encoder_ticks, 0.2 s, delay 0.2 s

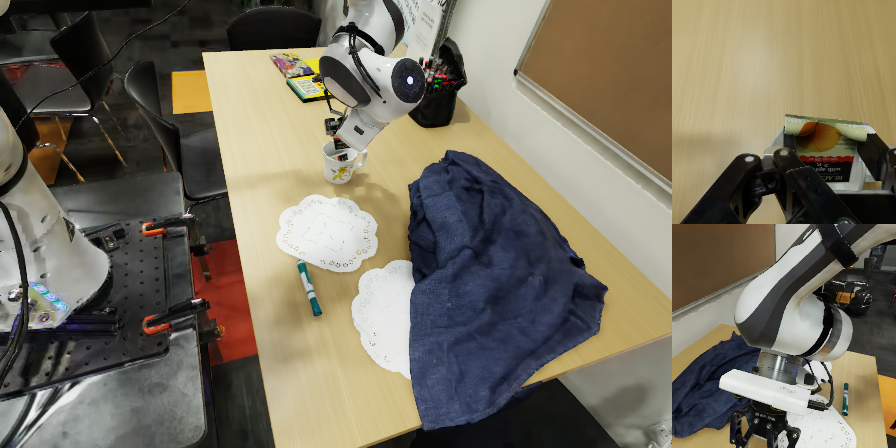R joints 31 39 -22 -108 78 122 45, 597 254 149, 0 70 -72, 100 0 0, 51. Camera 274 -465 654, 29 62 -73, 94 -34 8
2400,2488,1793,819,2933,3435,2559,51

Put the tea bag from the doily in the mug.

2400,2495,1796,820,2938,3438,2553,36
